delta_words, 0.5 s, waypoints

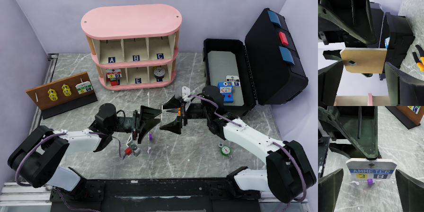R 28 753 411, -99 15 4, 5 1 100, 80. L 14 755 407, 100 2 -4, -2 100 -2, 63. Camera 961, 2 85 52, 100 -2 0

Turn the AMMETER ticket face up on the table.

R left 1 down 6 away 3 tipnear 1 cw 1 open 1 L right 0 close 40
